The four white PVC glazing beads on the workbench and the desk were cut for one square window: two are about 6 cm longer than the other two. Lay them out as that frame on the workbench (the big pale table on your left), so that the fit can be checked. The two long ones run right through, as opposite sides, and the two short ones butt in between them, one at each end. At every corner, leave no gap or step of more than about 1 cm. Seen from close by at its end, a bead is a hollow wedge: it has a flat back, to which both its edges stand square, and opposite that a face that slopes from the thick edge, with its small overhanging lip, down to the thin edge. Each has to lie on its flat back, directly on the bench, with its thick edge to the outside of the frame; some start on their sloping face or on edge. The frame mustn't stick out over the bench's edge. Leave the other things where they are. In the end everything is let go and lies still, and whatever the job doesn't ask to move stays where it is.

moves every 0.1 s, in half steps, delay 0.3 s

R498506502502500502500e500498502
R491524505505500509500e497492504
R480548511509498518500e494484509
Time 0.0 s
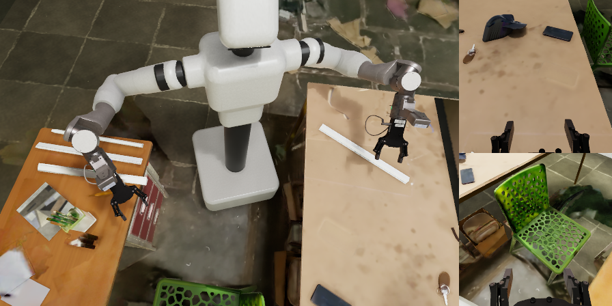C566 R429723303548558434418501442070e398716421 L644726347487559420401501516070e616726462

R473570518512494526500e490476512
R461590526517492533500e487470514
R452606540523490541500e485464514
R444612553527486545500e485458514
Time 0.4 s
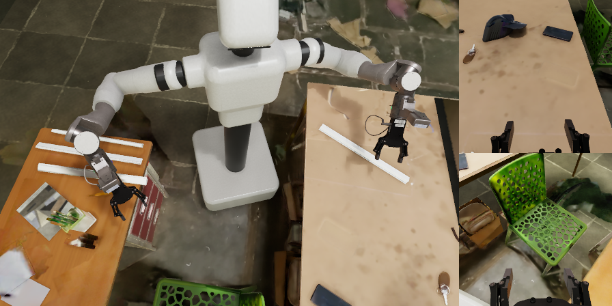C566 R425731304541566437420493441070e397713422 L644726347487559420401501516070e616726462

R438614564530482548500e483454513
R428616577534478551500e484452511
R424610588536474551500e486450510
R418598597538472549500e486450508
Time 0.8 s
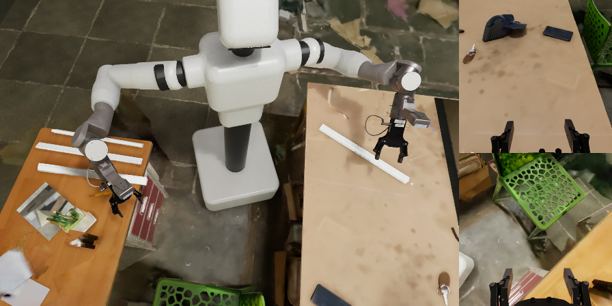C566 R412753314520586453430479432070e394706425 L644726347487559420401501516070e616726462

R415586603540470548500e487450504
R415570603541470546500e488454500
R420556600539470541500e490458498
R427540591536472537500e490462496
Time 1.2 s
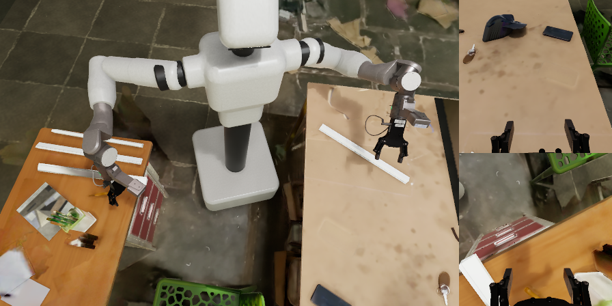C566 R395772332493597477454477414070e391697426 L644726347487559420401501516070e616726462

R435528580533476532500e493466495
R448518566528480525500e493474493
R461512548523484518500e495480493
R477508528514490511500e497488495
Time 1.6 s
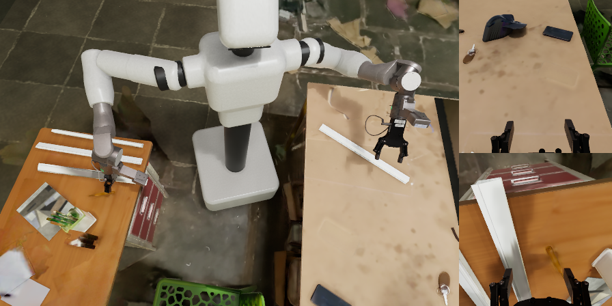C566 R379780349468595498478490403070e389690426 L644726347487559420401501516070e616726462

R492504513506496503500e498494498
R499502506
hold
hold
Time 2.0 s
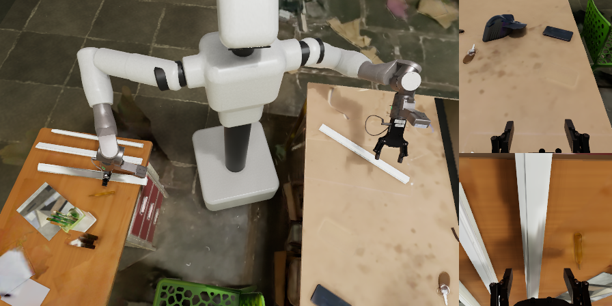C566 R374782356459591505486499401070e389687425 L644726347487559420401501516070e616726462

hold
R500504500500500500484
R500508500500500500484
R500510502500500500490
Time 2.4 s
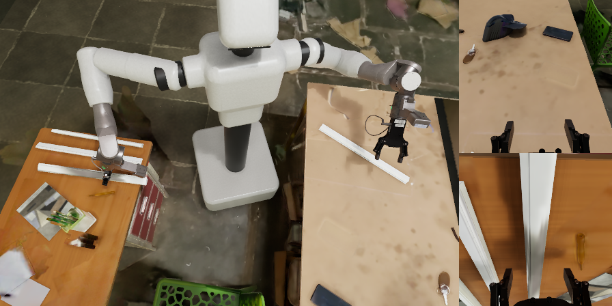C566 R374782356460591505486499401070e389686425 L644726347487559420401501516070e616726462

R500510500e507526509
R500510500e507530509
R502512498
R502512500
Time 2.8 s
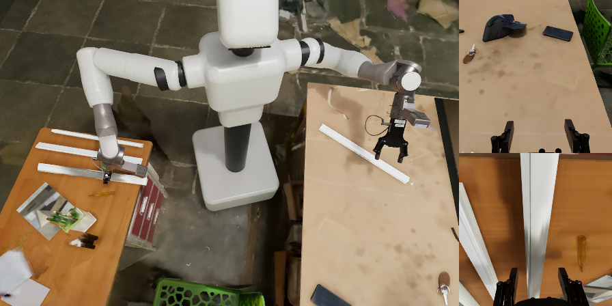C566 R373783356459591505486499401055e389687425 L644726347487559420401501516070e616726462

R500510500
R500510500
R500510498
R500510498
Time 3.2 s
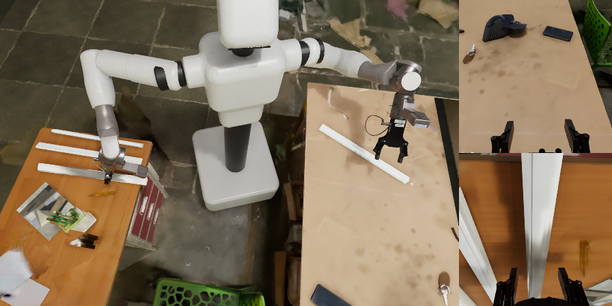C566 R374786357460591505486499401055e389690425 L644726347487559420401501516070e616726462

R500510498e502512500
R500510498e502514500
R500510500
R500510500
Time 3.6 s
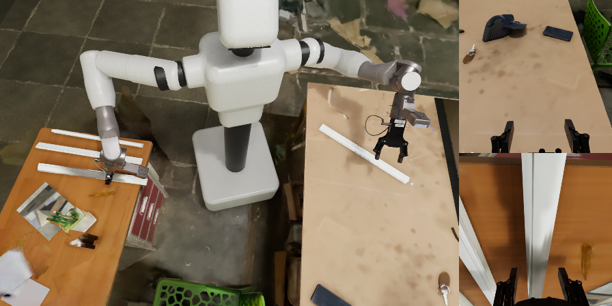C566 R374787356459591505486499401055e389691425 L644726347487559420401501516070e616726462

R500512500
R500510500
R500510500
R500510498
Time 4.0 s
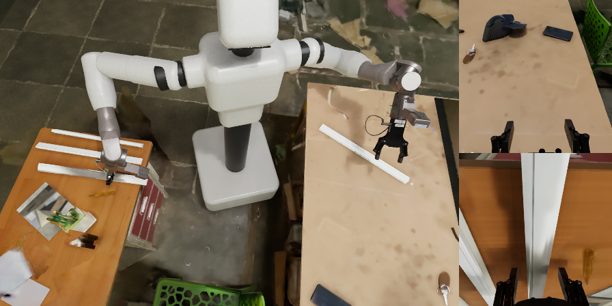C566 R374789357460591505486499401055e390692425 L644726347487559420401501516070e616726462

R500510498
R500506498
hold
hold
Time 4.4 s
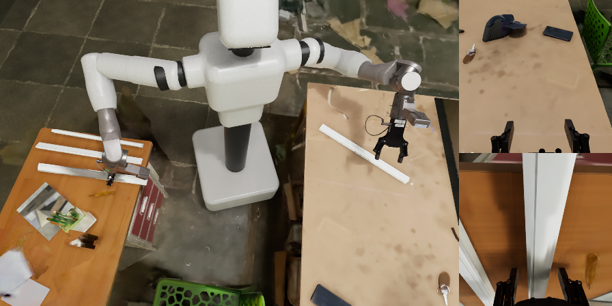C566 R374792357460591505486499401055e389692424 L644726347487559420401501516070e616726462

hold
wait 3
R500500500500498500460
R500500500500498500460
R500500500500500500460
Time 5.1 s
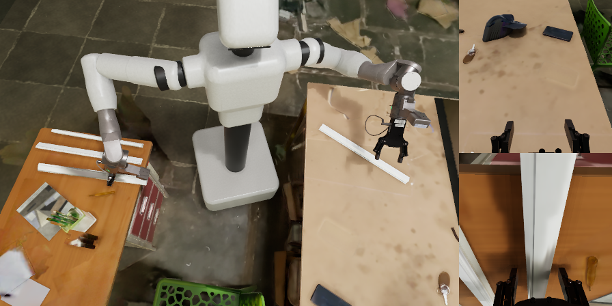C566 R374792357460591505486499401055e389693424 L644726347487559420401501516070e616726462

R500500502500500500471
R500500502500500500471
R500500502500500500471
R500474500
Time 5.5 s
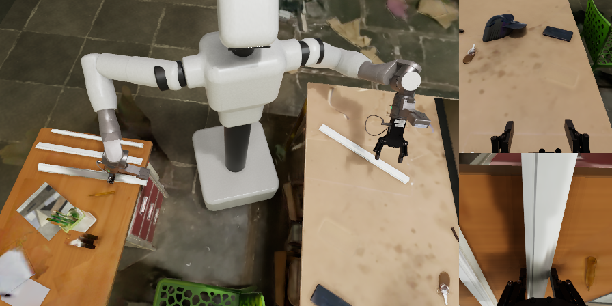C566 R374792356460591504486499401031e389692424 L644726347487559420401501516070e616726462

R500450500
R496426475495488507490
R492414454492478513490
R493410444491474515490
R491410446491474515490
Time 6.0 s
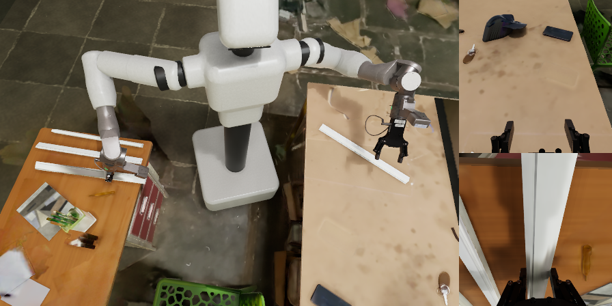C566 R373783355458591502489498401031e390691426 L644726347487559420401501516070e616726462

R493410446492476513490e506506513
R491410446489476514490e506512511
R495408438487474514490
R494408442489474514490
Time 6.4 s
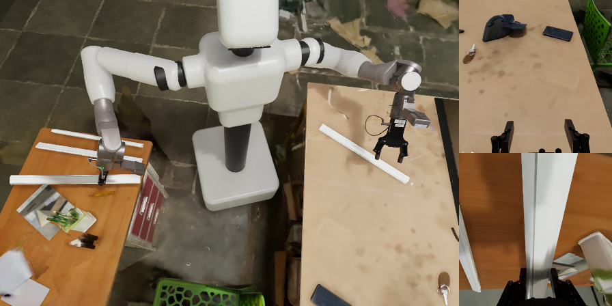C566 R372765344450586489509493401031e390689428 L644726347487559420401501516070e616726462

R494444466494486509490
R498482489
hold
hold
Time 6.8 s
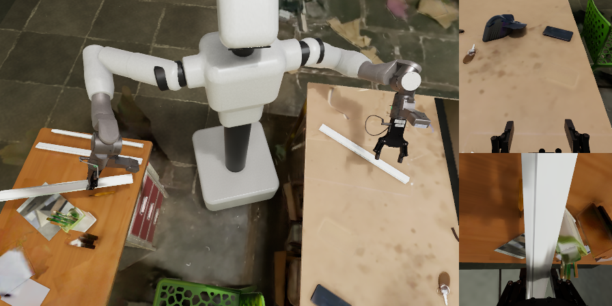C566 R370749334445580475525487404031e391689429 L644726347487559420401501516070e616726462

hold
R506496491500496500490e499500496
R522490465501482504490e493496481
R548484431503464509490e485492459
R580478402504446513490e480486438
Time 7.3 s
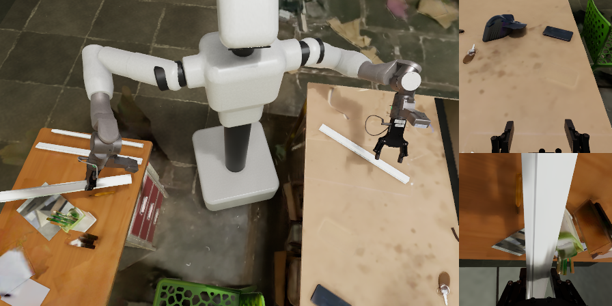C566 R371749333445580475526488404031e390688427 L644726347487559420401501516070e616726462

R611474387505432515490e480484419
R644474383509420518490e482482404
R674478388510410522490e489480388
R700484403510404524490e499480380
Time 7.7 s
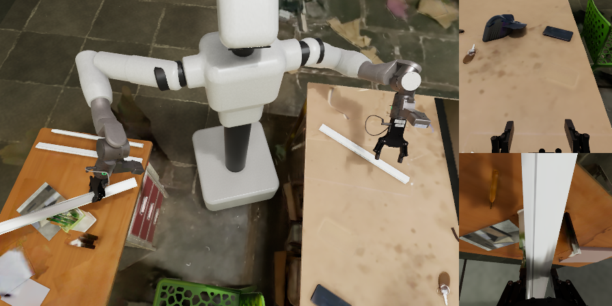C566 R385745316451577459559495419031e387686416 L644726347487559420401501516070e616726462

R718492428512402524490e510480374
R725500458514402527490e520482372
R723508490514404527490e532486374
R710516518514408527490e543488382
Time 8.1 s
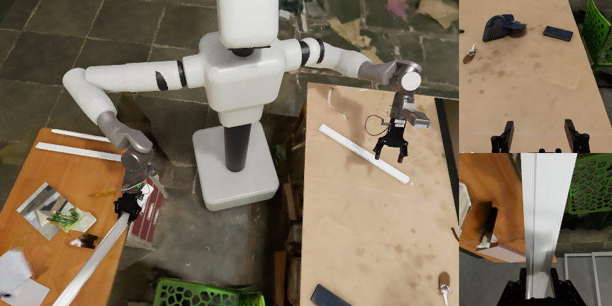C566 R424741296473574439596513474031e387683394 L644726347487559420401501516070e616726462

R687512535511414528490e549488393
R662512547509422528490e553490404
R635514554508432524490e553494420
R603514552505446519490e545496439
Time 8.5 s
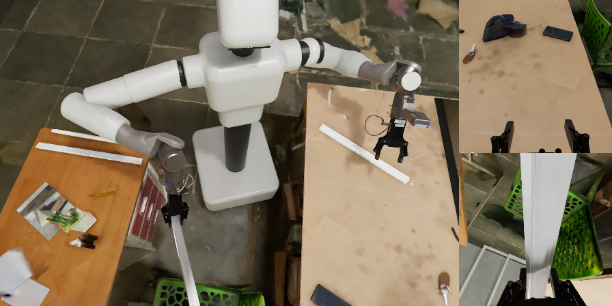C566 R466744297500578437586532539031e394680371 L644726347487559420401501516070e616726462

R570510541504462515490e536498458
R540506527503476509490e523498476
R516502511502490502490e508500491
hold
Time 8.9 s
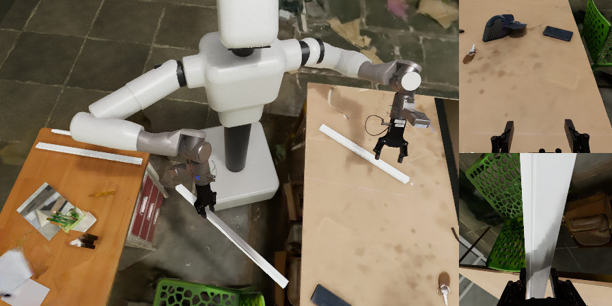C566 R488746307511581443559541570031e402679357 L644726347487559420401501516070e616726462

hold
hold
hold
L498502498e500502498
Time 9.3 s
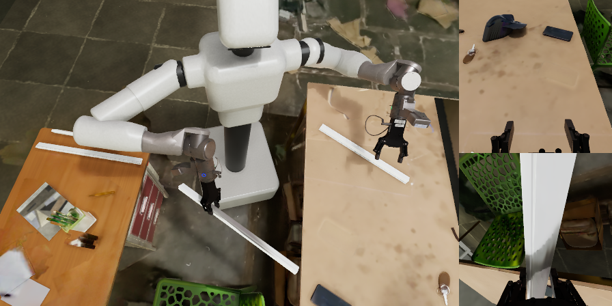C566 R490747309513582444555541573031e404679355 L644726347487559420401501516070e616726461

L495506493500502502500e499506494
L489512484497504504500e498512487
L480518472495508505500e495518481
L472524463495510507500e495522473
L463526455494512509500e494526464
L453528445492516509500e493530456
L440528435492520509500e493532448
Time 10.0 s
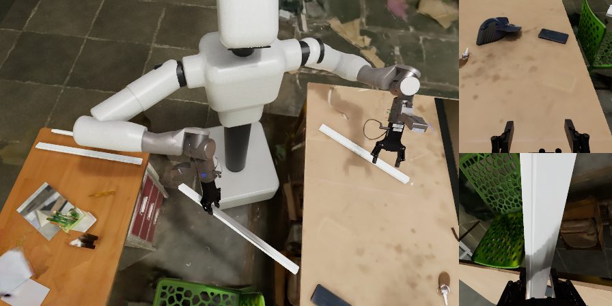C566 R490747309513582444555541573031e404679355 L640729342482556419402498521070e616729457

L426526426492522509500e492532440
L409522417489526506500e491532434
L393518412489530506500e489528425
L380512410489534504500e490524417
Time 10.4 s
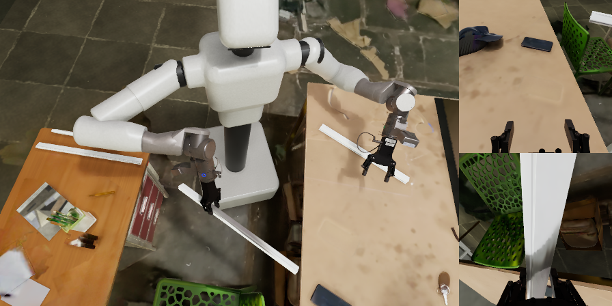C566 R490747309513582444555541573031e404679355 L629735329469551420406494533070e614735448

L366502410488538500500e491518411
L353496413486540498500e490512407
L341490420485544493500e489506403
L332486428486546489500e488498396
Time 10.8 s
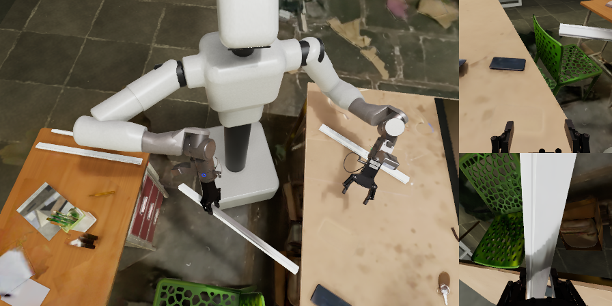C566 R490747309513582444555541573031e404679355 L605738311450544426416497555070e612739432

L326480437484548485500e488488394
L324480449483548479500e488480396
L330484462482548475500e485470398
L335486477483548471500e485462400
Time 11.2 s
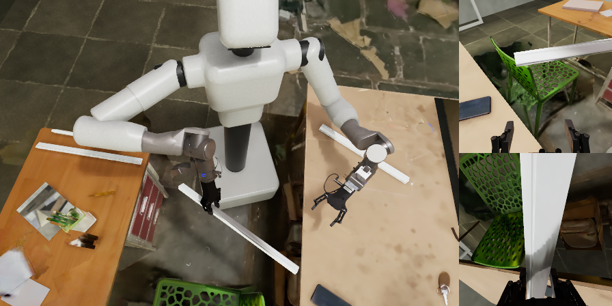C566 R490747309513582444555541573031e404679355 L572736297431542440438509578070e610739413

L350494488483548467500e486454404
L363500496482546464500e485448410
L382508500481542460500e484444418
L402516503481540458500e483440424
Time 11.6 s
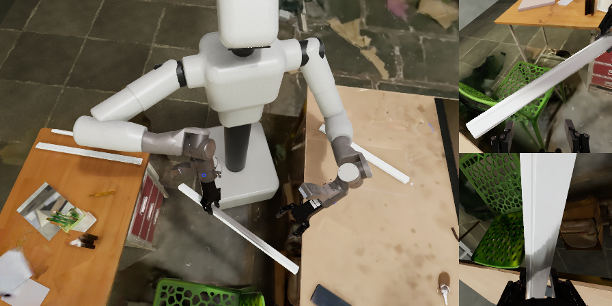C566 R490747309513582444555541573031e404679355 L540734292424551460471529591070e607732393

L422520505481538458500e484438430
L443526502481534456500e484436438
L462526499483530456500e483436446
L476524496485526459500e484440455
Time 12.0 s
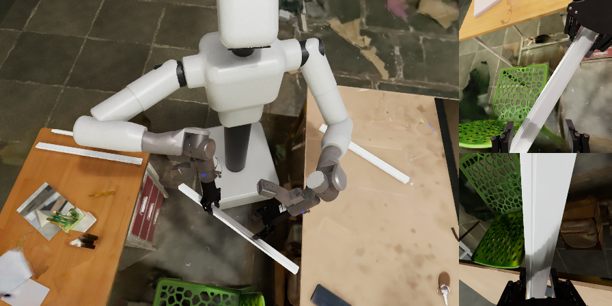C566 R490747309513582444555541573031e404679355 L519738292431567473508545589070e604721378

L489524492484522463500e486444463
L499520492487520467500e489450470
L506516491489516470500e488458476
L508512489490510476500e491466482
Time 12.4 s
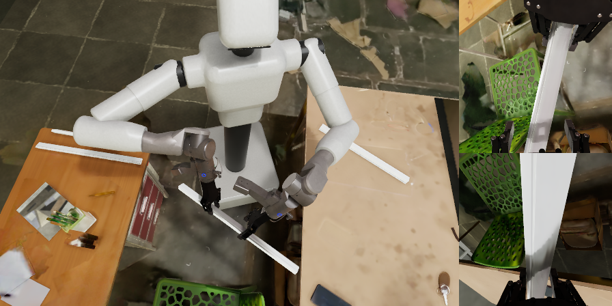C566 R490747309513582444555541573031e404679355 L514743292448582476538548579070e601710369

L505508493493508483500e494474489
L507506493496504489500e495484493
L503502496e498494498
hold
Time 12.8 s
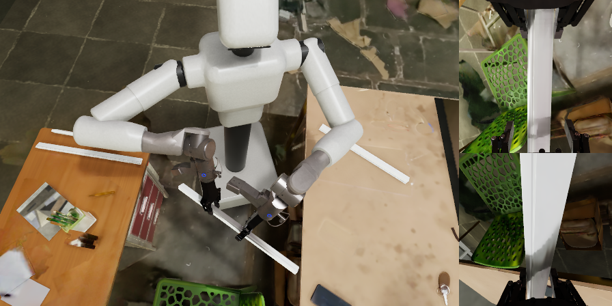C566 R490747309513582444555541573031e404679355 L515746290460588474553545572070e600703365

hold
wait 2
L500500500500500500460
L500500500500500500460
L500500500500500500460
